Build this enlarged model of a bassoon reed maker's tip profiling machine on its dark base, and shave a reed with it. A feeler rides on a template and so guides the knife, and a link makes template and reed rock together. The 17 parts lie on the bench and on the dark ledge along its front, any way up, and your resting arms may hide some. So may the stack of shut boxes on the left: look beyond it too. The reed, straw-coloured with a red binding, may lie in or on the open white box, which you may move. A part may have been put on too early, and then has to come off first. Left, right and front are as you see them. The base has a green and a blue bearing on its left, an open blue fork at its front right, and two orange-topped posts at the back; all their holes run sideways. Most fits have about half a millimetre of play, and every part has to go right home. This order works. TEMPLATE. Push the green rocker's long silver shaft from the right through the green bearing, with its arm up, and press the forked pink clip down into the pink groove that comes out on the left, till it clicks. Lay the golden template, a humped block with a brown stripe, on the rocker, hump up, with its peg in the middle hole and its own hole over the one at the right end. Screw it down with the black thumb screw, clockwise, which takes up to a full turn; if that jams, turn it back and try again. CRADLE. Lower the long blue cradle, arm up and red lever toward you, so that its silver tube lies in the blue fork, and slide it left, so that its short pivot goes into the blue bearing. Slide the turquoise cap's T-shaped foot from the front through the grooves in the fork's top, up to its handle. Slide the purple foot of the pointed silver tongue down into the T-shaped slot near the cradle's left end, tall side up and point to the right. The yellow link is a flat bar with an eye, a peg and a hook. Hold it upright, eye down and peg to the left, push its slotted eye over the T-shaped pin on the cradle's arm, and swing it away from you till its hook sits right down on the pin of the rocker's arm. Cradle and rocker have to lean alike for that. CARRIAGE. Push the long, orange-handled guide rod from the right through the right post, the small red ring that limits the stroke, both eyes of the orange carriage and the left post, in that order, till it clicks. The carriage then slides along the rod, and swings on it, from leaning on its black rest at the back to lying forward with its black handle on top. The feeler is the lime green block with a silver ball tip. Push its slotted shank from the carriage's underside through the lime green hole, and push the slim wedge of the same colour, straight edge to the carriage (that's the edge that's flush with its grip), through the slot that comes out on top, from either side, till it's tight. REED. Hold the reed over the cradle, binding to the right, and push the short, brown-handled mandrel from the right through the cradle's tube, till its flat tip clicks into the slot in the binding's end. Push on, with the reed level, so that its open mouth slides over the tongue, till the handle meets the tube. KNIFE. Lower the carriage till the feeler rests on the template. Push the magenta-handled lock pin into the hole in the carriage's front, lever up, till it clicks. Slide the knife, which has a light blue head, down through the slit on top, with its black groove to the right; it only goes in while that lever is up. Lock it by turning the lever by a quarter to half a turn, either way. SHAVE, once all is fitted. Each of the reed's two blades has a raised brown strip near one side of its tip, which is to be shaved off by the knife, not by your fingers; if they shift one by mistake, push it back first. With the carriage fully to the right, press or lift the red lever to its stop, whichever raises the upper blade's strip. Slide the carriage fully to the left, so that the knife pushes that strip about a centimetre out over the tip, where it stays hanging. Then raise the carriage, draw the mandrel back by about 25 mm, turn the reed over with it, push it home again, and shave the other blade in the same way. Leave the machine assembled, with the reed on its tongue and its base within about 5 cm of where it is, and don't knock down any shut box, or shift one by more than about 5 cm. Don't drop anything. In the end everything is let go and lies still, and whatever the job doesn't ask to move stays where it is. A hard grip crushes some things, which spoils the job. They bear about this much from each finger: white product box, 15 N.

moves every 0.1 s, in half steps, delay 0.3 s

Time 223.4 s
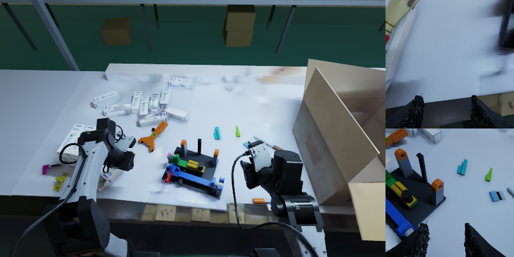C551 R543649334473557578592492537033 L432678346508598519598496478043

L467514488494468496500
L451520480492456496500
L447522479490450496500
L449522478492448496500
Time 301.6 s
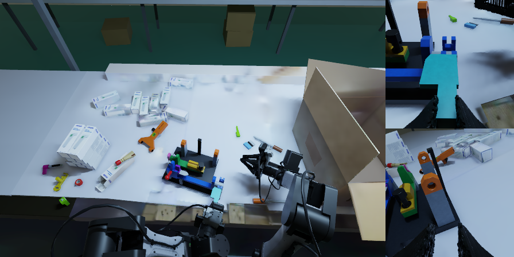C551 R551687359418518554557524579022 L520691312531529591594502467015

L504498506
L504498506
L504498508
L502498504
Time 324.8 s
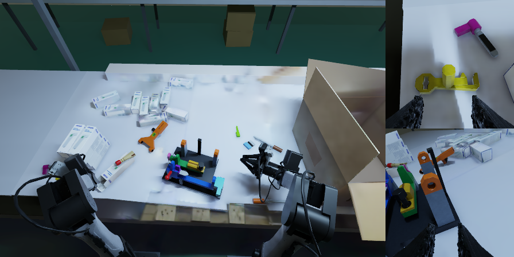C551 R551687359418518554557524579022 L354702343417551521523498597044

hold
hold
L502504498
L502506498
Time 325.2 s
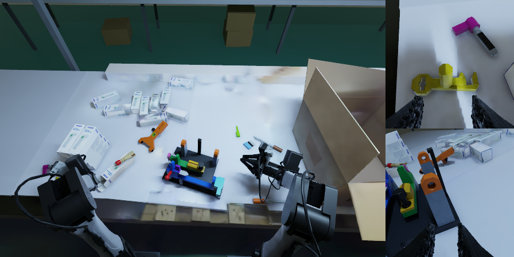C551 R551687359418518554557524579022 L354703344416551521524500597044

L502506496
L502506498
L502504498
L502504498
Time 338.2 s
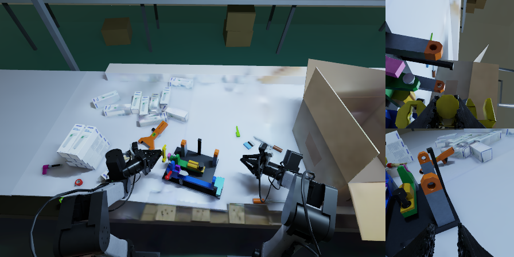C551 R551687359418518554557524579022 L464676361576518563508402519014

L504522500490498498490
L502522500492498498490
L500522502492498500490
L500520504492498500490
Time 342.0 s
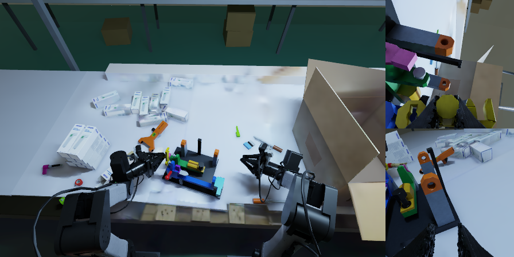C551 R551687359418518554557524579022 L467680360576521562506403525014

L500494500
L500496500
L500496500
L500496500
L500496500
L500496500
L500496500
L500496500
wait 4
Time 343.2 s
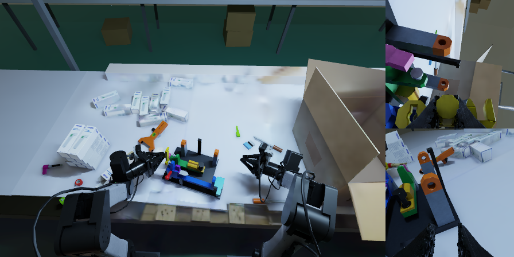C551 R551687359418518554557524579022 L467680360576520562506403524014

hold
L502500500
L504498500
L506498500
L506498498500502502490
L504500500
L504502500
L504502500
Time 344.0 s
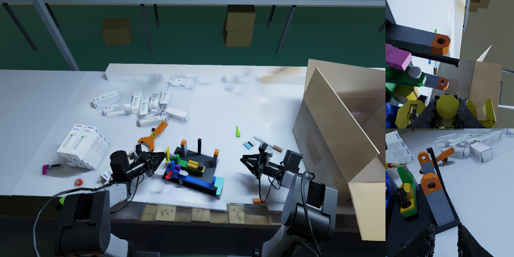C551 R551687359418518554557524579022 L468679360576520561507403523014

L506502500
L508502498
L510502498
L512502495
L512502493
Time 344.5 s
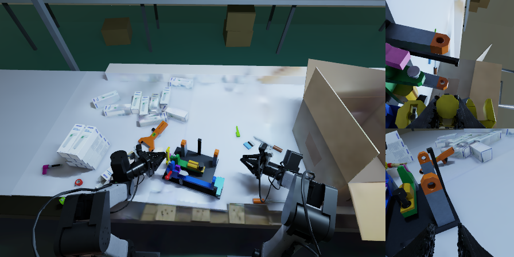C551 R551687359418518554557524579022 L468679360576520561507403523014

L512500493
L512500493
L510500494
L510500494
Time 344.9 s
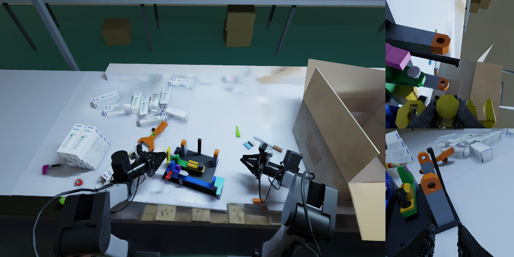C551 R551687359418518554557524579022 L468679360576520562507403523014

L510500494
L510500496
L510500496
hold
hold
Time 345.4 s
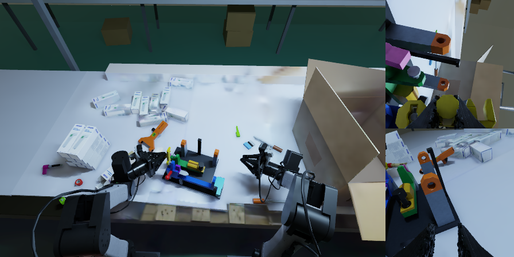C551 R551687359418518554557524579022 L469679360576521562508403523014

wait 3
L500500498498500500490
L506500498
L508500496
L510500498498500500490
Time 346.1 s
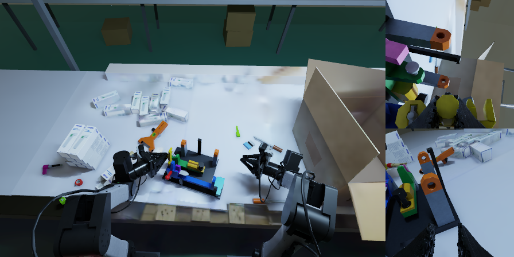C551 R551687359418518554557524579022 L470679359577521561508403523014

L510500498
L506502500
hold
hold
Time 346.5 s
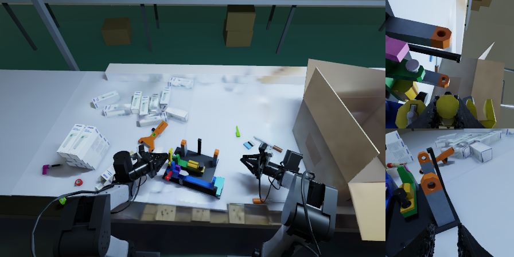C551 R551687359418518554557524579022 L471679359577521561508403524014

hold
hold
hold
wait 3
L502502502492500502490
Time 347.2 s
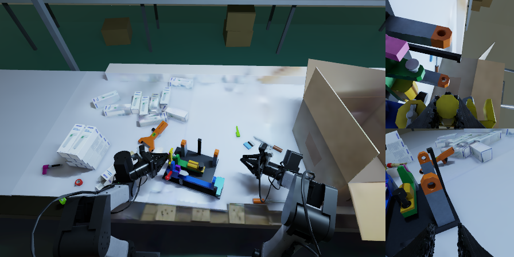C551 R551687359418518554557524579022 L471679359576522561508403524014

L502502504484500507490
L502504506473500511490
L504506510463500514490
L502508508457502516490
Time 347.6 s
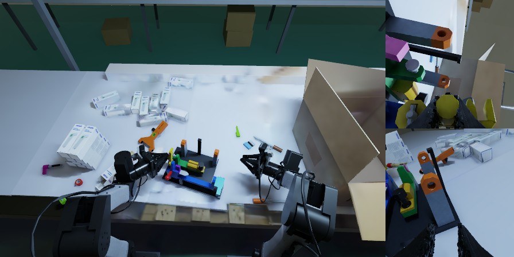C551 R551687359418518554557524579022 L471679359576523561508404526014

L500508504453502516490
L498508500453502518490
L498510496453502518490
L496512494453502516490
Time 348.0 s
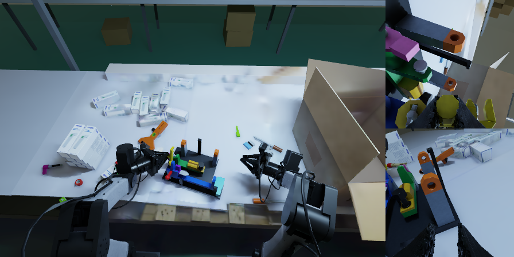C551 R551687359418518554557524579022 L471680360574537556513410543014

L496514496453504516490
L496514496451504516490
L496514494451504516490
L494516492451504516490
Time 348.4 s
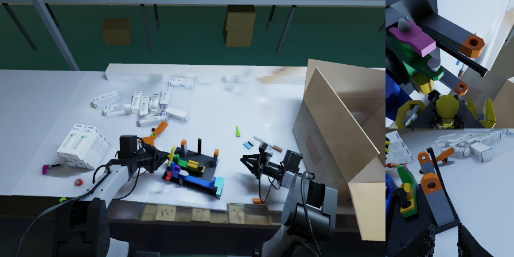C551 R551687359418518554557524579022 L471681360569556546521424562014

L494516490449504517490
L493518488449504515490
L493518488447502515490
L491518484447500515490
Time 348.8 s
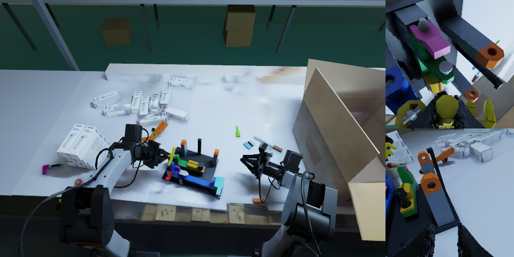C551 R551687359418518554557524579022 L472683361564571531527442577014

L491518482445500517490
L491516478447500515490
L491516476449498513490
L489514473456498510490
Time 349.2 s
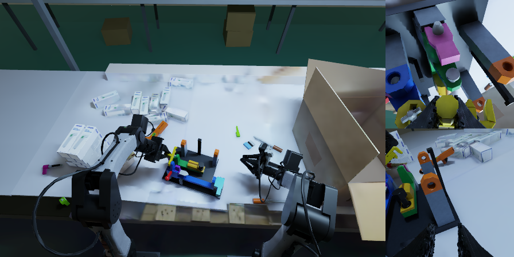C551 R551687359418518554557524579022 L472685363558581514532462586014

L489510473462496508490
L489510473466496506490
L489510475468496506490
L491510476468496504490
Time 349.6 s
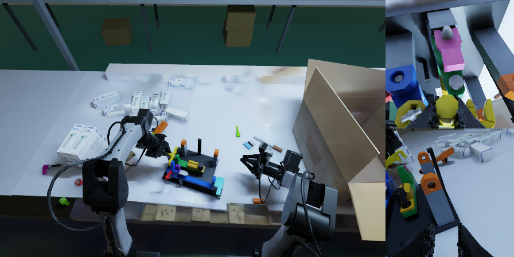C551 R551687359418518554557524579022 L472687363552585501535477591014

L489510477470496505490
L489510477468496506490
L491510476470496505490
L489510477468496506490
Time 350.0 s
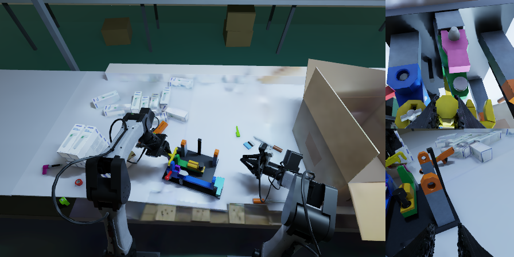C551 R551687359418518554557524579022 L472687363550586496536483592014

L489510477468496504490
L489508477472496503490
L489508477476496503490
L491506476478498501490
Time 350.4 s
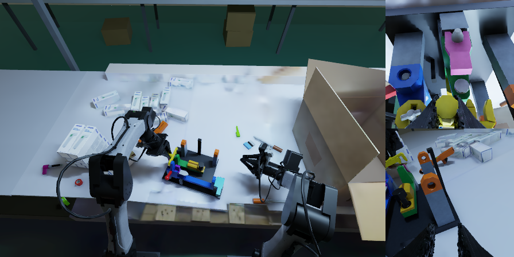C551 R551687359418518554557524579022 L472688363549587492536489593014

L491506476478498501490
L491506476478498501490
L491506476480498501490
L493504476482498501490
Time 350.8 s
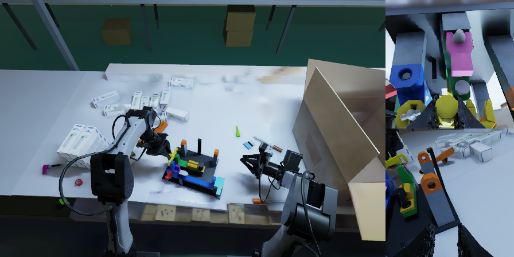C551 R551687359418518554557524579022 L472688363548587490536492593014

L493504476486498501490
L495504480488498501490
L495504486492498500490
L498504490494498500490
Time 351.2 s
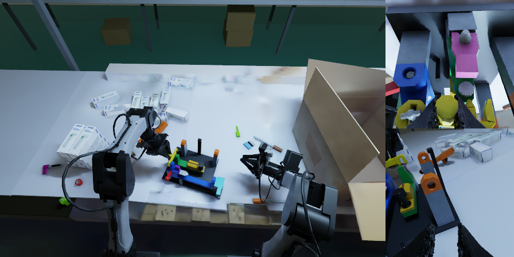C551 R551687359418518554557524579022 L472688362548587485536496593014

L498502492
L500502494
L500502494
L500502494
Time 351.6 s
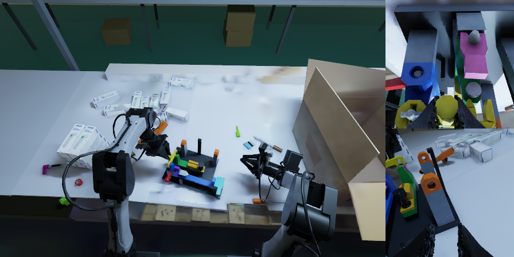C551 R551687359418518554557524579022 L472688361547586483535499594014

L500502494
L500502496
hold
hold
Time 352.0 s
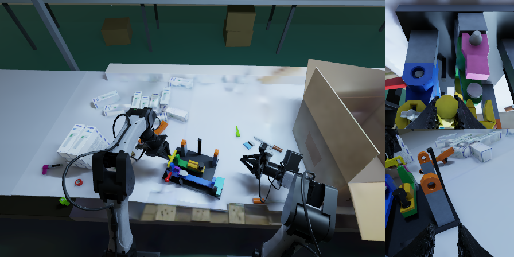C551 R551687359418518554557524579022 L471688360547586483535500594014

hold
hold
hold
L502498504
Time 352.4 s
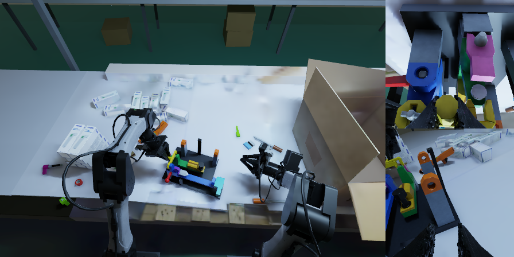C551 R551687359418518554557524579022 L471689360547586482534501594014

L502500504502502500509
L502498504
L502500504
L502500504500502500500
hold
L500500504498502500500
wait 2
L500502500496502500500
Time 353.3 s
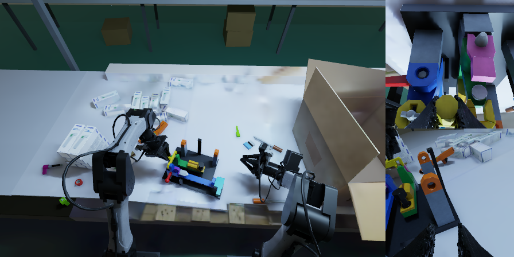C551 R551687359418518554557524579022 L471689360547586482534501594015

hold
L500502500496500500500
hold
L500504500496500500500
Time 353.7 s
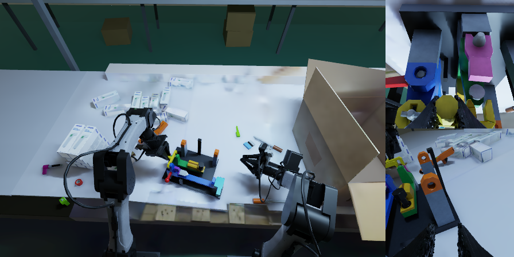C551 R551687359418518554557524579022 L471689360547586481535502594015

L500506500
L500510502
L500512502496500500500
L498514502
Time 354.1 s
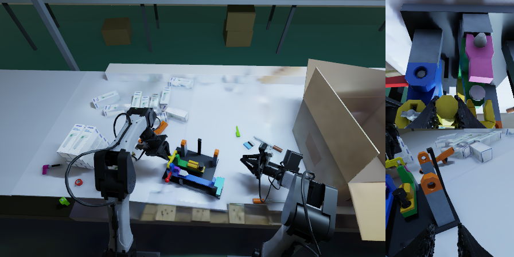C551 R551687359418518554557524579022 L471689360547586479535504594015

L498518502
L498520502496500502500
L496524500
L496524500
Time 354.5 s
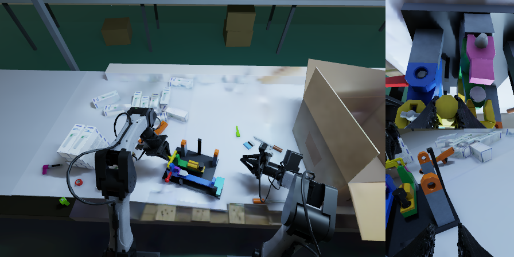C551 R551687359418518554557524579022 L471689360547585478535505594015

L496524502
L496524502
L496524502
L496524502
L496524502
L496522502
L496522502
L496522502
L496520502500502506500
L494520502500502506500
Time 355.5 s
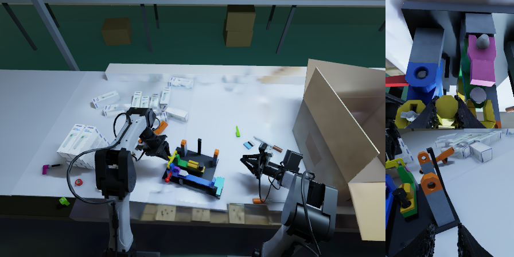C551 R551687359418518554557524579022 L471689360549584477534506594015

L494520502500502506500
L496520502500502506500
L496518502500502506500
L494518502500502506500
L496518502500502506500
L496518502500502506500
L496518502500502506500
L496518502500502506500
L496516502
L496514502
L498510502500502504514
L498508502
L498504502502500502496
L498490502506500502495
L498486502506500502495
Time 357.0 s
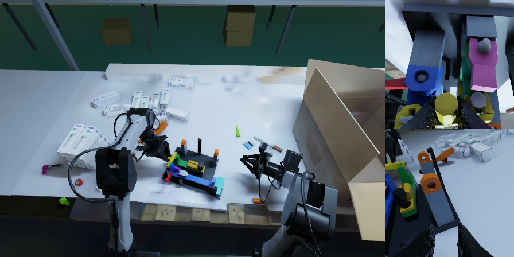C551 R551687359418518554557524579022 L471691360549584476534508594023

L498486500506500502500
L498486500506500502500
L498486500506500502500
L498486500506500502500
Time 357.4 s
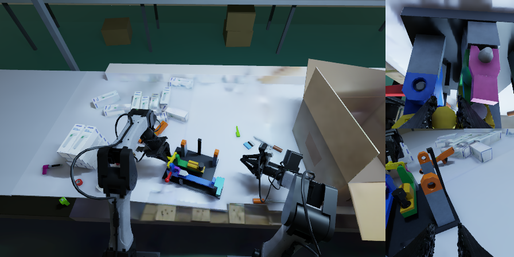C551 R551687359418518554557524579022 L471693360549584475534509594019

L498484500
L500484500
L500484500
L500486500
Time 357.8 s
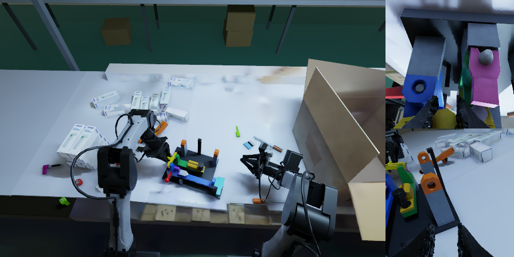C551 R551687359418518554557524579022 L471693360548584475534509594018

L502494500
hold
hold
hold
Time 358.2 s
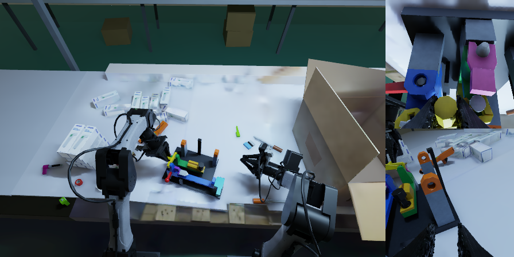C551 R551687359418518554557524579022 L471691360548585477534506594018

hold
hold
L500504500
L500506500
L500506500
L500506500
L500506500
L500506500
L500504500
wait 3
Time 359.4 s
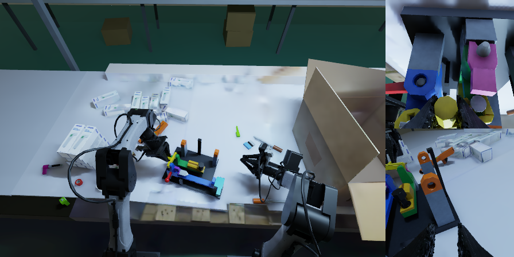C551 R551687359418518554557524579022 L471691360548585477534506594018

hold
L500502500502500498500
L500502500506500498500
L500500500510500496500
L500492504516500495500
L500480506520500493500
L502478508522500493500
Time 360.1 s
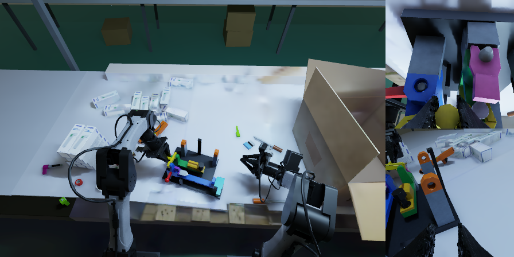C551 R551687359418518554557524579022 L471693359548585476534507594018

L502478508520500491500
L504480508520500491500
L504480508519500489500
L504480508519498489500
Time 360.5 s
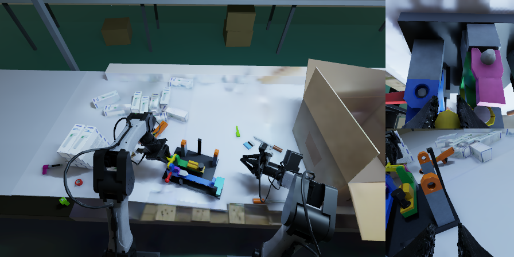C551 R551687359418518554557524579022 L471694359549585482534501594018

L504480508515500489500
L502480510512500491500
L502480508510500492500
L502482508508498492500
